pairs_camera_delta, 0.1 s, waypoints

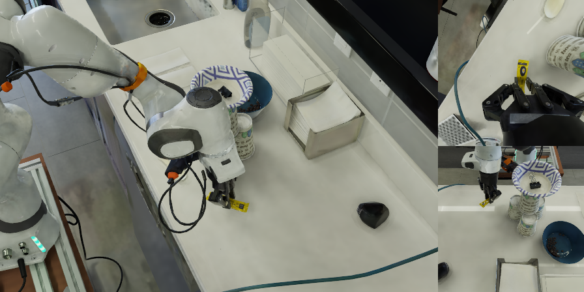R 23 133 1313, 15 68 72, 35 -72 60, 24. Camera 1158, 2 -64 -77

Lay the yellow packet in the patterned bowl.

position x=-5 y=-6 z=-8 rotation rx=+0.3 ry=-0.6 rz=-0.5 grip=-24
